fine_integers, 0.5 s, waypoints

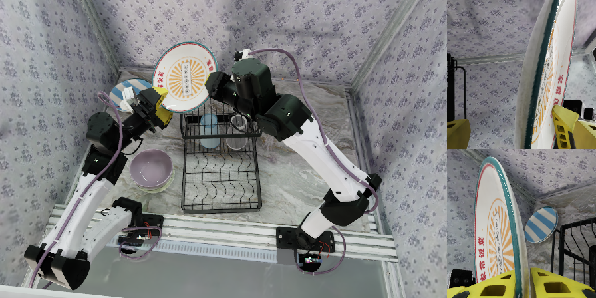R 286 44 449, 70 63 -33, 27 -67 -69, 6. L 256 168 391, 75 -65 13, -14 4 99, 66. Camera -195 -22 947, 49 3 -87, 9 -100 1
28576,4427,44862,-20577,955,-10374,617,25594,16806,39084,13668,5783,7460,6625

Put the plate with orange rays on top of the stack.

28577,4428,44866,-20537,953,-10377,0,25632,16810,38900,13659,5785,7473,2672
